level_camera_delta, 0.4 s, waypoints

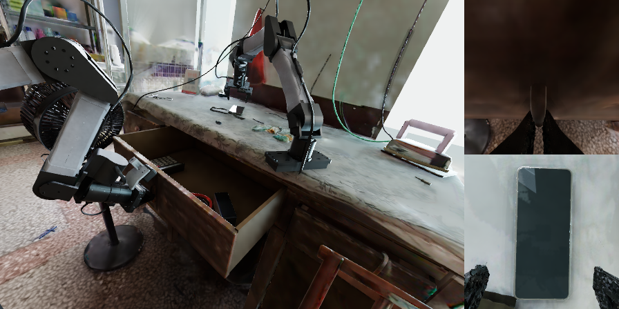R 55 177 1021, 7 91 41, 99 -1 -16, 93. L -202 422 475, 53 57 64, 77 0 -64, 9. Camera 498, 7 44 89, 99 -15 0

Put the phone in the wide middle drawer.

R508544538500500500501 L500500500500500500491
